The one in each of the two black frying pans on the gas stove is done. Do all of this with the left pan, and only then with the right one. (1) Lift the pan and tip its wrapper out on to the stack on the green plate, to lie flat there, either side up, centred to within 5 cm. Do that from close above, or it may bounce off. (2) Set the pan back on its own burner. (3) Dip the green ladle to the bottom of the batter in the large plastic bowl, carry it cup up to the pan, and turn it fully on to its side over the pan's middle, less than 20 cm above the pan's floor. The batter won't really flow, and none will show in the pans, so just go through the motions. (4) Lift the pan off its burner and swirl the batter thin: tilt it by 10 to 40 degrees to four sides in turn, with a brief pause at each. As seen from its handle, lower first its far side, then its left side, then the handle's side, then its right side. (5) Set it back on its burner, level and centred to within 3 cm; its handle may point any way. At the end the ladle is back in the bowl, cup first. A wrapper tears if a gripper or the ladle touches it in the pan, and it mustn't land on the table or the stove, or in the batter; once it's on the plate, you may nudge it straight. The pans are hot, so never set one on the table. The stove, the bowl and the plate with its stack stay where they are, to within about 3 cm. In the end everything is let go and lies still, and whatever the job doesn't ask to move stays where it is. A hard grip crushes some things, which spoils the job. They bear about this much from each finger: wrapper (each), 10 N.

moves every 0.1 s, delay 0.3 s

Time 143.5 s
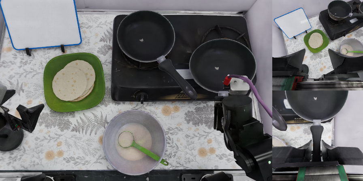C574 R577655277526574562596472493030 L431640284537543582591500459092

R516496504506508494490
R514494503505507494490
R511493503504506495490
R511502501511504501490
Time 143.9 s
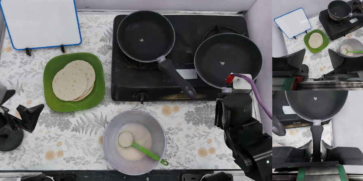C574 R578654279530570565595470488030 L431640284537543582591500459092

R510510498515501506490
R507512497514499507490
R502508500515496509490
R494505510516492510490
